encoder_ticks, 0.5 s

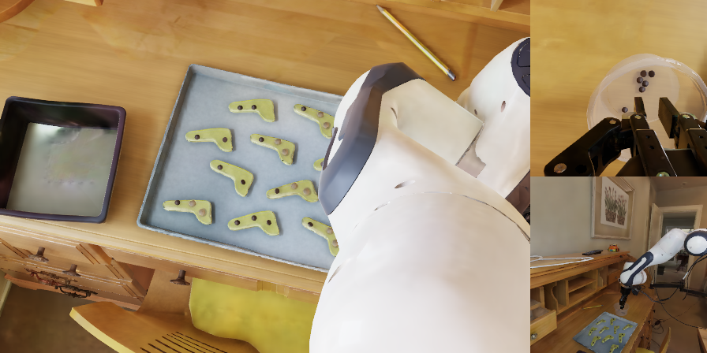R joints -7 39 -13 -101 21 145 -31, 650 -218 52, 12 1 -99, 1 100 2, 16. Camera 323 -14 843, 36 3 -93, 8 -100 0
1969,2491,1898,896,2282,3699,1691,16

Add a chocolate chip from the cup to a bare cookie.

1977,2535,1894,913,2295,3734,1714,17
